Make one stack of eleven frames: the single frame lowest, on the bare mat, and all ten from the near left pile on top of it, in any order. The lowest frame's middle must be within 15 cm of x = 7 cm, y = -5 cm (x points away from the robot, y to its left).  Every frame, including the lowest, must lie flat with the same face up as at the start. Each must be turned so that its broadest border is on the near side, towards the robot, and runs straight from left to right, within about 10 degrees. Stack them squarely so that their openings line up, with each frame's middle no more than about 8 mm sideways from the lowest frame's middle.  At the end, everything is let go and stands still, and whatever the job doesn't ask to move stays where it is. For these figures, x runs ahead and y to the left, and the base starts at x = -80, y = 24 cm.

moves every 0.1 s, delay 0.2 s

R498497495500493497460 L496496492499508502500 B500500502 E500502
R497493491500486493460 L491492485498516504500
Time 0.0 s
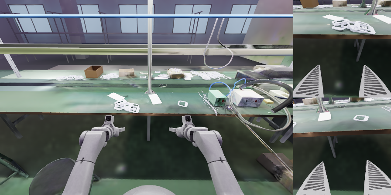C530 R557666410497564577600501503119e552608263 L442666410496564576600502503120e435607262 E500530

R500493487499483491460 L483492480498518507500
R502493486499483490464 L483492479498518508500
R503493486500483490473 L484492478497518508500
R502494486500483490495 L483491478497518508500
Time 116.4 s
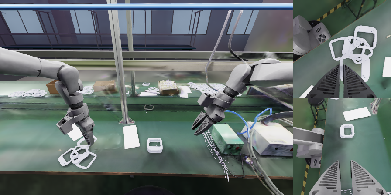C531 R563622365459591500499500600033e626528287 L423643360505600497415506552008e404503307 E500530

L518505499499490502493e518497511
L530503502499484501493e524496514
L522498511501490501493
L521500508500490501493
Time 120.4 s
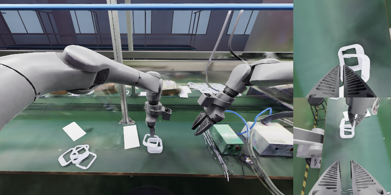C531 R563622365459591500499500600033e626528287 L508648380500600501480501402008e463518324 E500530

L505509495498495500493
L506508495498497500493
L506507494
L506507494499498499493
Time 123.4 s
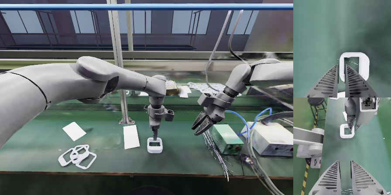C531 R563622365459591500499500600033e626528287 L512652379500600501498501400024e467522323 E500530

L475471498500502499500
L464470497501502499500
L457468497502502500500
L454468496501503500500
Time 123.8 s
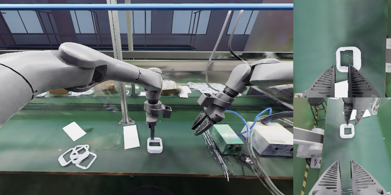C531 R563622365459591500499500600033e626528287 L506643376501600499495499400038e458514324 E500530

L455468495501503499500
L457469495501503499500e449477487
L456470496502504499500e451480484
L458482494501504499500
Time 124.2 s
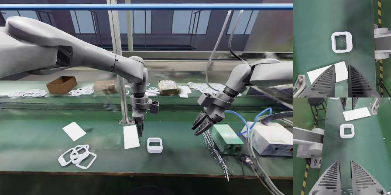C531 R563622365459591500499500600033e626528287 L489632372501600499490499400038e439502322 E500530

L462490496502504499500
L472495498502503499500
L472500498501503499500
L468505496501504499500
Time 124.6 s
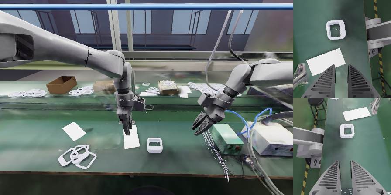C531 R563622365459591500499500600033e626528287 L473627368502600499485500401038e423497316 E500530

L468506495501504499500
L469506495501504499500
L467507495501504499500e471507484
L469506496501503499500e472508484
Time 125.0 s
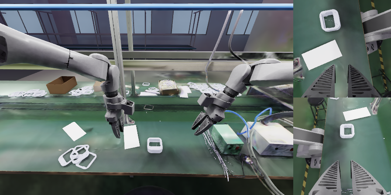C531 R563622365459591500499500600033e626528287 L461629365503600500479500402038e413497311 E500530

L469508493501503499500
L467509492501504499500
L469507495501504499500
L469506495501504499500
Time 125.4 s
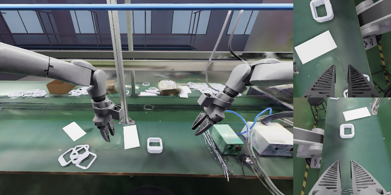C531 R563622365459591500499500600033e626528287 L448633361504600500474501403038e403500304 E500530

L467507494501504499500
L469506495501504498500
L469506496501503499500
L466507496501503499500
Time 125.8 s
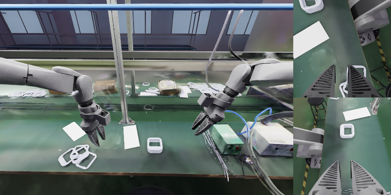C531 R563622365459591500499500600033e626528287 L436637358505600500468501405038e395503297 E500530

L467507496501504499500
L467507495501504499500
L466508494501504499500
L467507495501503499500
